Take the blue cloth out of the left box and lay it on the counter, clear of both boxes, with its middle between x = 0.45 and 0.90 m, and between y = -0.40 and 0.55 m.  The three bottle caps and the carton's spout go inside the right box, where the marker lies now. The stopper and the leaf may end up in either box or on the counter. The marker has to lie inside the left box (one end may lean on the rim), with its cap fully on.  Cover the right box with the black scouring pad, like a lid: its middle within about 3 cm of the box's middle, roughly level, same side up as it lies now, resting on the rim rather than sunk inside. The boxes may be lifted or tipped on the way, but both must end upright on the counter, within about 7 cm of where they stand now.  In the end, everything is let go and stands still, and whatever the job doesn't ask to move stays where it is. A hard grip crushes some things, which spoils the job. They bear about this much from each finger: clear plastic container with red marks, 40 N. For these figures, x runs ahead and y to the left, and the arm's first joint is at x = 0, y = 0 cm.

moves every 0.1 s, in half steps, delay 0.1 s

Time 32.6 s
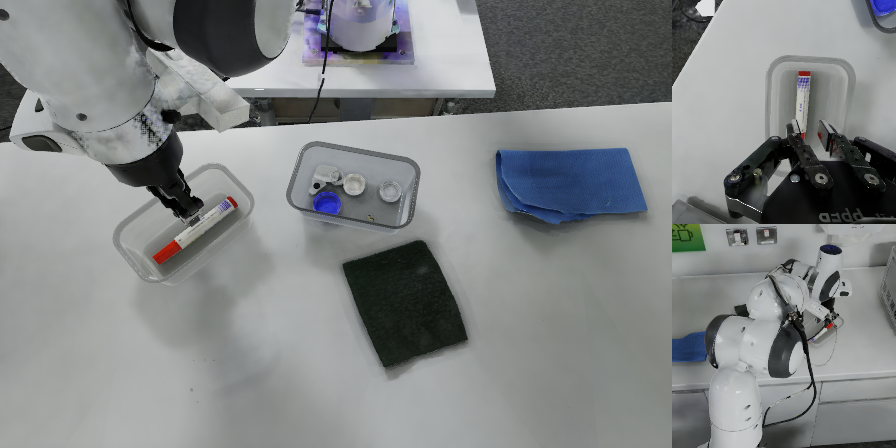C564 R455624317500600503569502428030e509521417

R502500506
R502498504
R502498504
R502498504
R504498504
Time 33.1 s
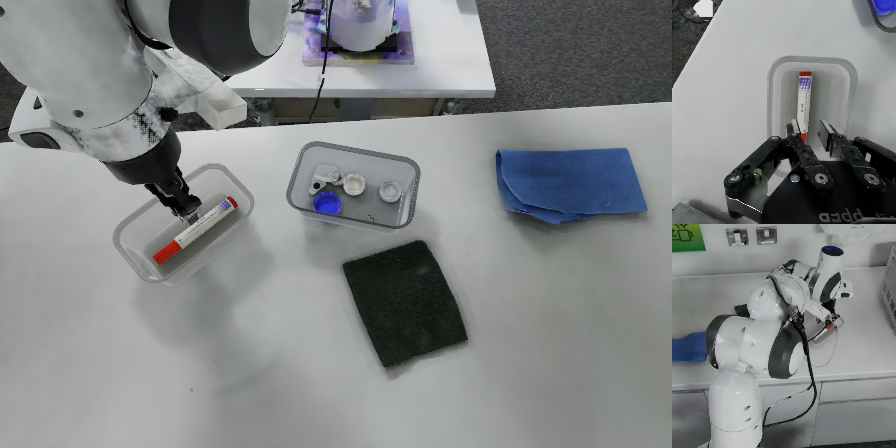C564 R455624318500600502569501427030e509521417

R504500502
R504500500
hold
hold
hold
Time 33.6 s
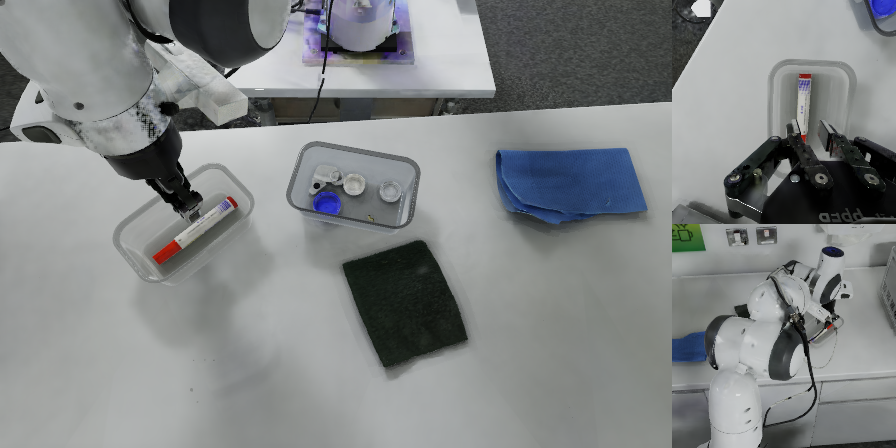C564 R456624318501600501569500427030e509520418

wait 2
R498524498
R498542496
R498546496
R498552496
R496550494
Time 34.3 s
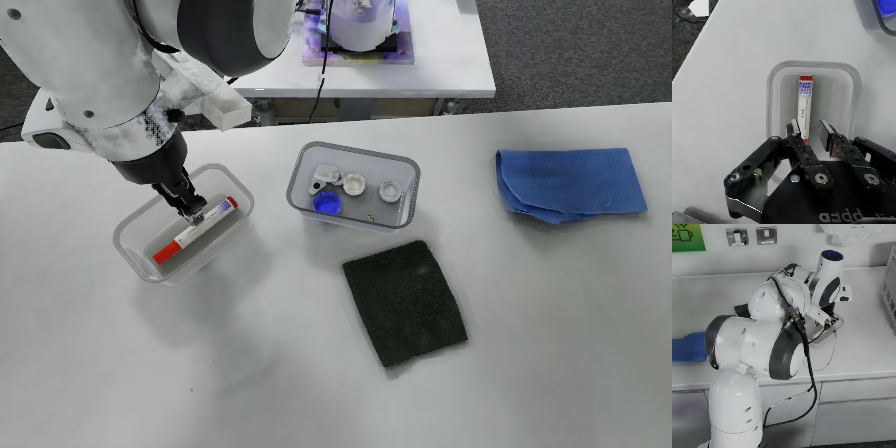C564 R456627319501600500568499427030e509520418

R496546492
R494540492
R494534490
R494530492
R496530492
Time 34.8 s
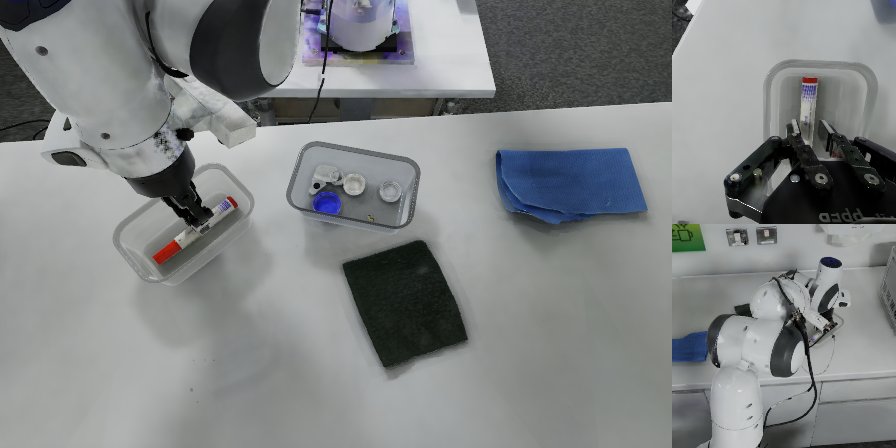C564 R456634319501600500568500427030e508522415

R496530492
R496530492
R496524492
R494518492
R494512492500500502470
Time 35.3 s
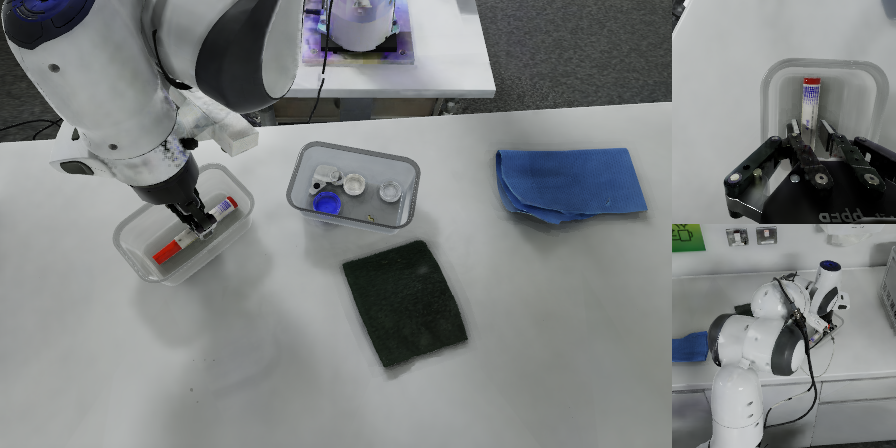C564 R456637319501600501568500427030e508523414

R496510492500500502470
R496510494500500502472
R496510494502500502482
R496510496502500502482
R496510496502500502482
R496510496
R496510496
R496510496
R498510496
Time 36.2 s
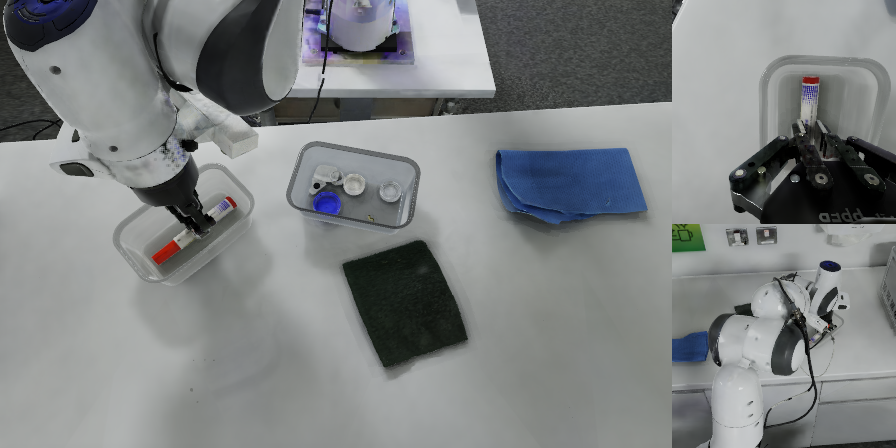C564 R456637318501600500568499427017e508523414

R498510498
R498510500
R498510500
R498510502
R500510502
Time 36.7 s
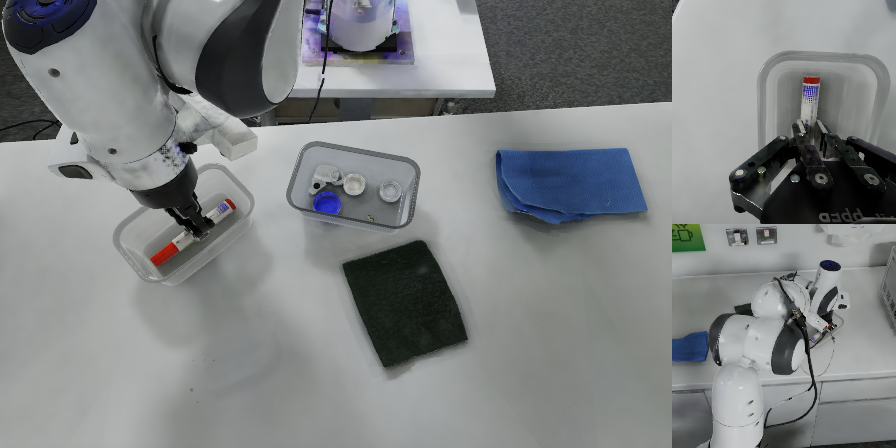C564 R456637317500600500569500427017e508523413

R500510504
R500510504
R500510504
R500510504
R500510504
R500508504
R500508504
R500508504
R500476504502498500490
R500442504
R506396498502496500490
R514352495502494500490
R535360480502486500490
R557384471502480500490
R571418465504476500490
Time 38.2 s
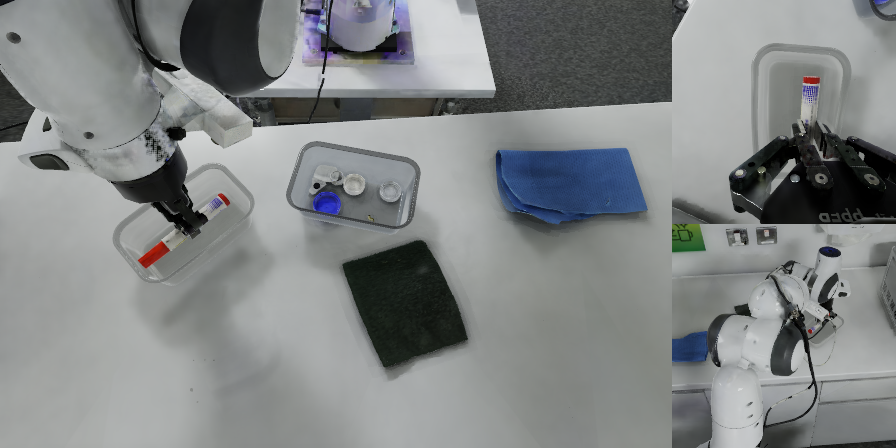C564 R457625312500600499571499430017e509523414

R557446475504480500490
R555464472504480500490
R553474466504478502490
R558478455504474502490
R546478464504478502490
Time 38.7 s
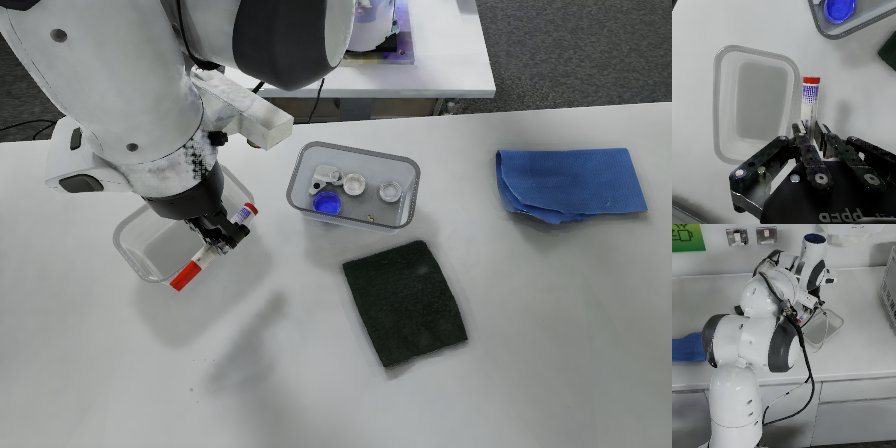C564 R470621304501600499580498440017e511523413

R537502472504484502490
R523524481504486502490
R517538485504488502490
R509524488502490502490
R504520490500494502490
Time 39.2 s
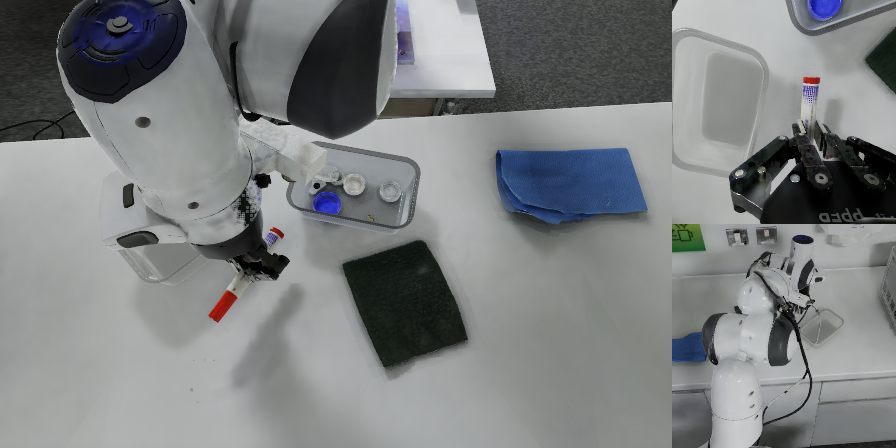C564 R478629298501600501585500447017e512528407

R498512494
R496508496
R496504498
R498498500
R500494500
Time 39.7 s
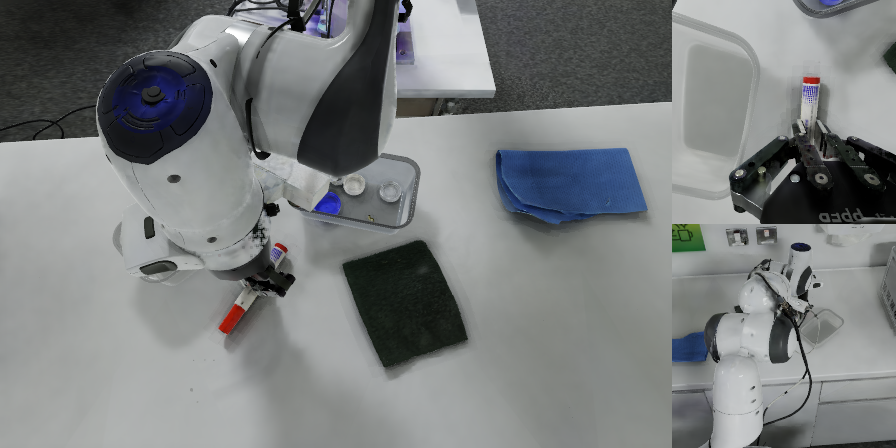C564 R478637297500600502585501448017e512531403

R500490502
R500496502
R500502502
R500508504
R500508504
R500508504
R500508504
R500508504
R500508504
R500508506
R500508506
R500508506
R500506506
R500506506
R500506506
R500506506
R500506506
R500506506
R500506506498496500516
R500506506498496500516
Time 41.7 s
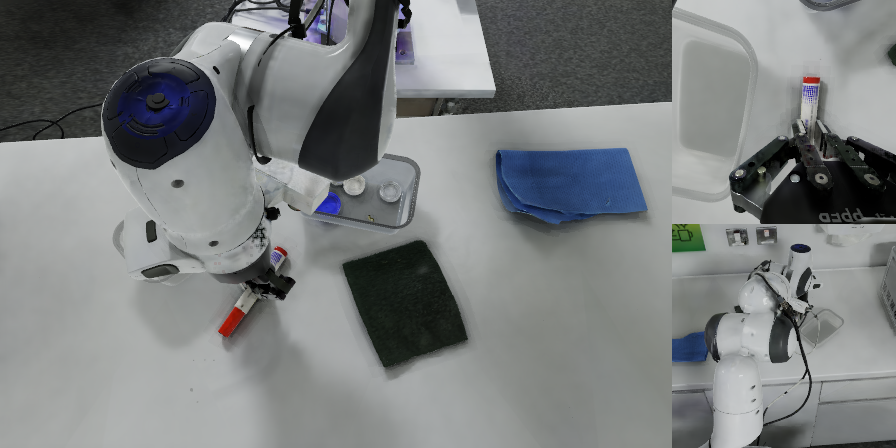C564 R478638296500600502586501448017e512532403

R500508506498496500516
R500500506498498498509
R500500500500500500500
hold
hold
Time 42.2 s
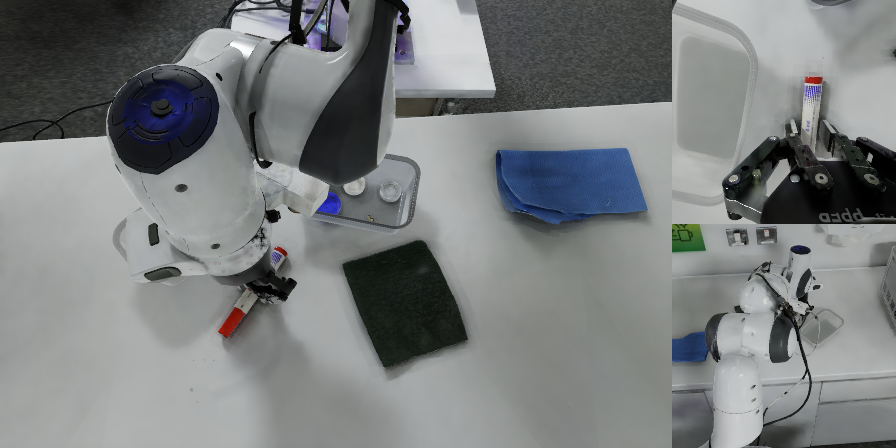C564 R478639296500600501586501449033e512532403

hold
R500472500
R500446500
R500406500498494496500
R502366502498486494500
R512352540498478490500
R521352575497474486500
R531384605497474484500
R540416624497476484500
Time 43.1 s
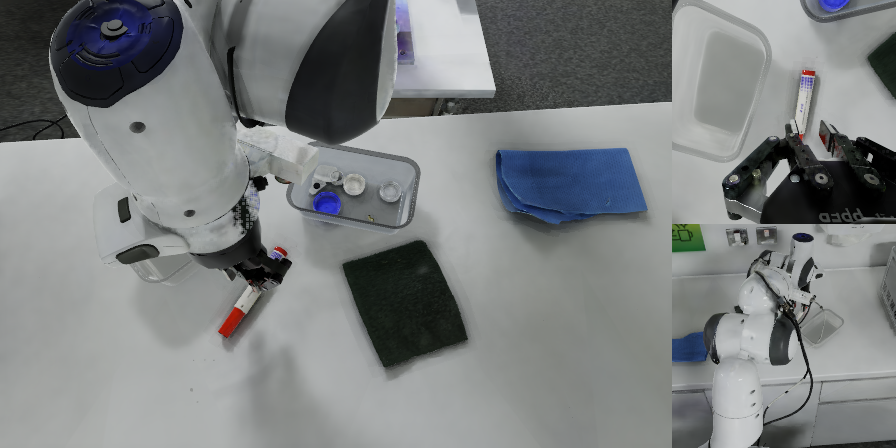C564 R477625296501600499591498458033e512528408

R546444628499480484500
R548458626497482484500
R545462614495484486500
R539462602493486488500
R534462589494488490500
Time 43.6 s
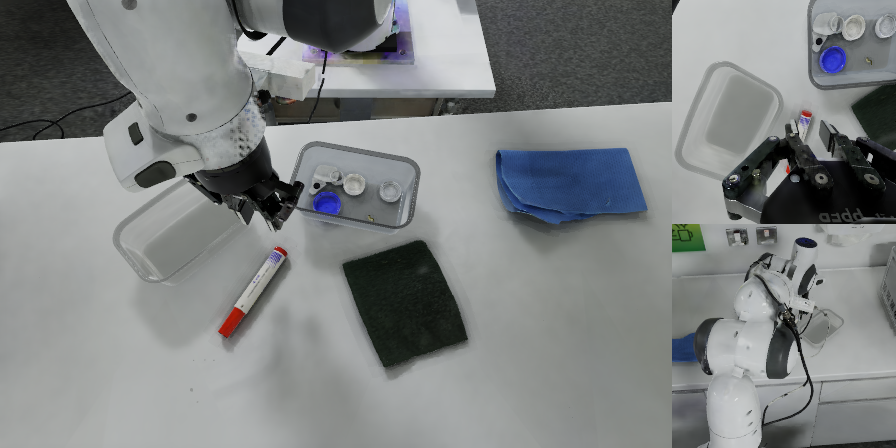C564 R482620313508600501595492469033e513518421

R527462569492492492500
R525464557492494492500
R522466549492494492500
R520466545494496494500
R518466543494496494500
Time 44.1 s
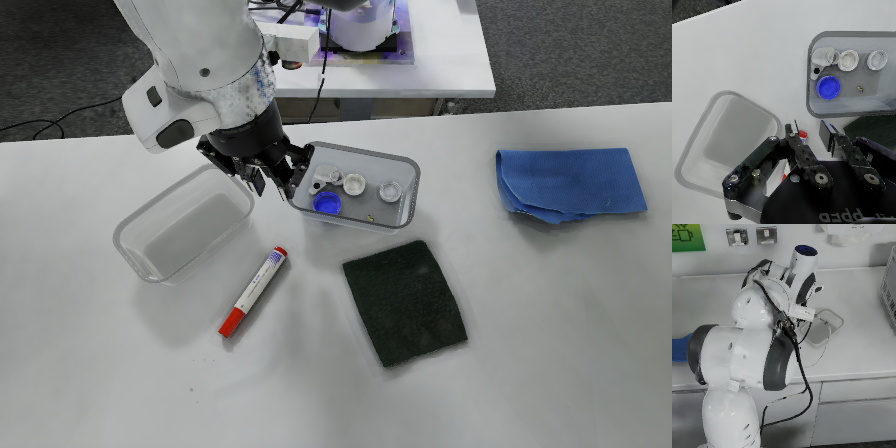C564 R485619322511599500596490474033e514514429

R518466539494496494500
R518466539494496494500
R516466537494496494500
R515466533492496494500
R513466527492498496500
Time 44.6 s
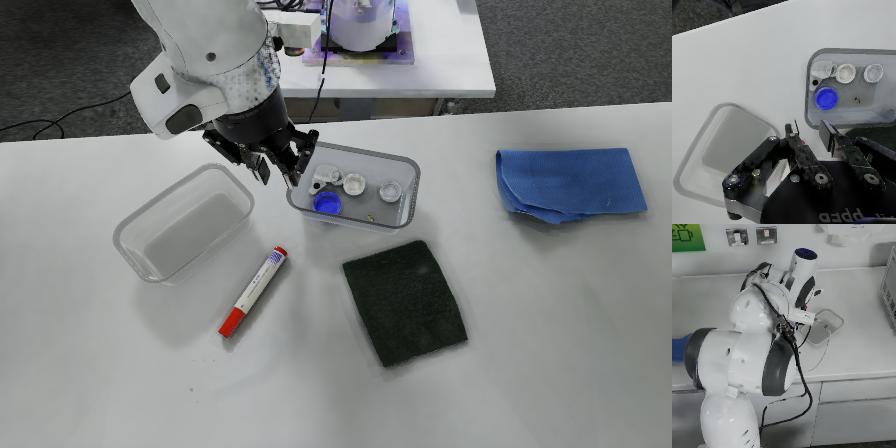C564 R486619326512599501596488476033e514512433

R511466522494500496500
R511466520494500496500
R509468518494500496500
R509468518494500496500
R509470516494500496500
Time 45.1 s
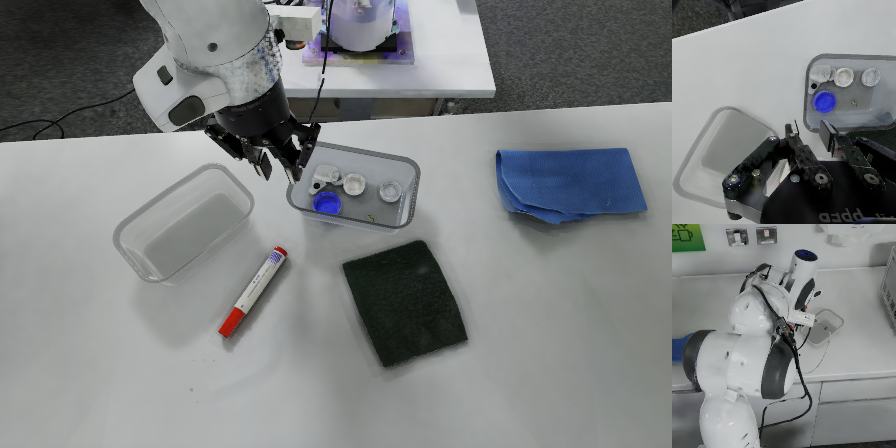C564 R487618328513599500596488477033e514511435

R507474512
R504484506
R502494502
hold
R500506496
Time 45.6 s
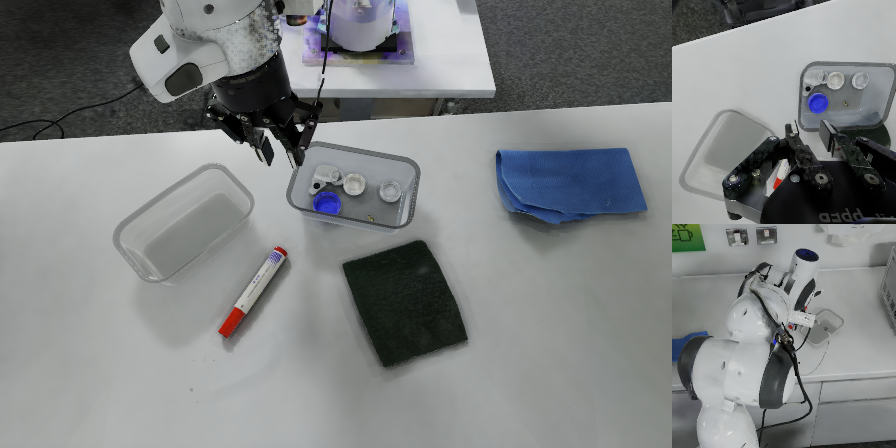C564 R488614330514599497596485477033e515510440

R498506494
R498504494
R498504494
R498504494
R498504494
R498504494
R498502492
R498498492
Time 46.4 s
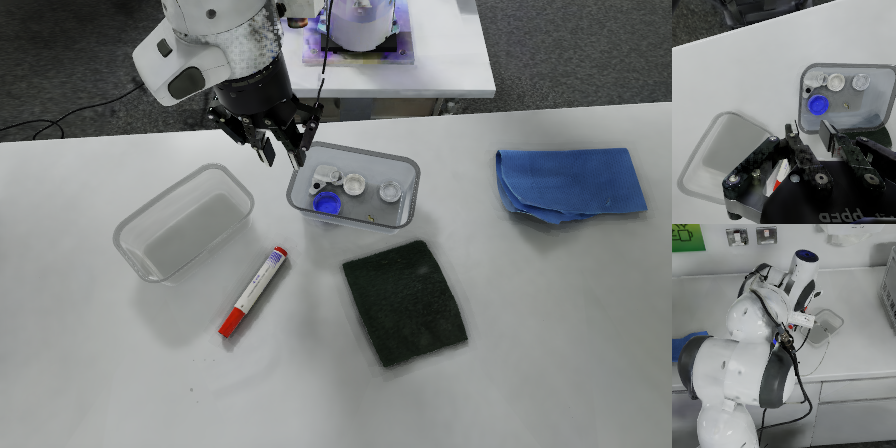C564 R488615330514599497596485477033e515510439

R498498494
R498498496
hold
hold
hold
